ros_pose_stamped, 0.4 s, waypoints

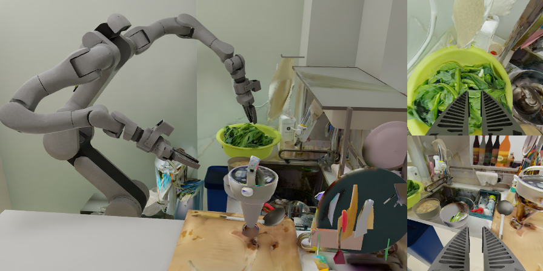R 357 -205 210, 82 22 -53, 26 -97 0, 29. L 592 379 207, 30 20 -93, 55 -84 0, 25. Camera 519 -1485 796, -10 93 -34, 99 10 0
right_pose: {position: {x: 0.3567, y: -0.2049, z: 0.2098}, orientation: {x: -0.867, y: -0.116, z: -0.480, w: 0.063}}
right_gripper: {position: 0.0287}
left_pose: {position: {x: 0.5918, y: 0.3788, z: 0.2066}, orientation: {x: -0.942, y: -0.280, z: -0.176, w: 0.053}}
left_gripper: {position: 0.0254}

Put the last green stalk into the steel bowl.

right_pose: {position: {x: 0.3567, y: -0.2048, z: 0.2098}, orientation: {x: -0.867, y: -0.116, z: -0.480, w: 0.063}}
right_gripper: {position: 0.0301}
left_pose: {position: {x: 0.6019, y: 0.4427, z: 0.1982}, orientation: {x: -0.928, y: -0.322, z: -0.175, w: 0.064}}
left_gripper: {position: 0.0274}
